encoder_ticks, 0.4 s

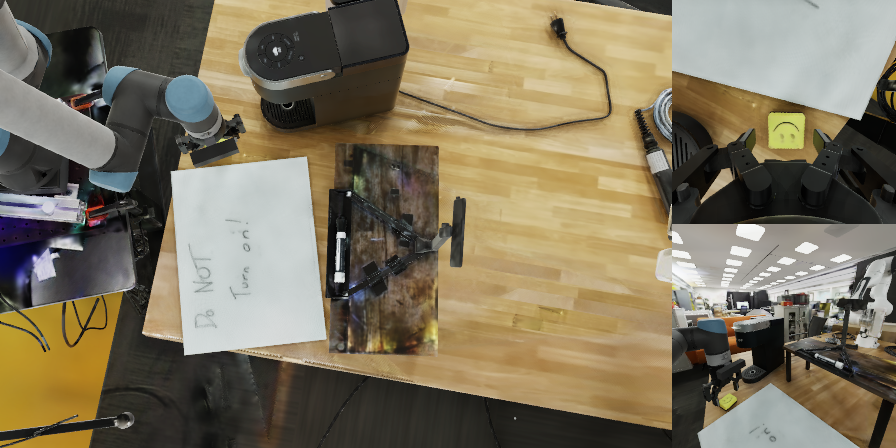R joints -197 -75 141 -156 -90 55, 391 22 43, 0 0 -100, -95 -31 0, 74. Camera 633 -402 1479, 1 16 -99, 100 -4 0
-191,1198,3653,271,1024,2673,74

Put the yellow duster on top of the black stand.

-191,1247,3662,214,1024,2673,34
